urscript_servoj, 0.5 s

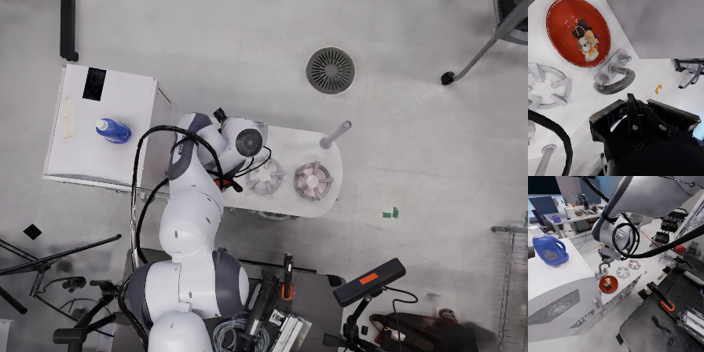R joints 17 79 -9 -68 64 158 -2, 737 145 160, 29 31 -91, 57 71 42, 0. Camera 470 -28 1474, 9 2 -100, 18 -98 0
servoj([0.2976, 1.3789, -0.1493, -1.1905, 1.1145, 2.7551, -0.0287])
rq_move(255)

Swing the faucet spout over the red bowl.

servoj([0.2960, 1.3721, -0.1749, -1.1963, 1.0959, 2.7024, -0.0083])
rq_move(254)
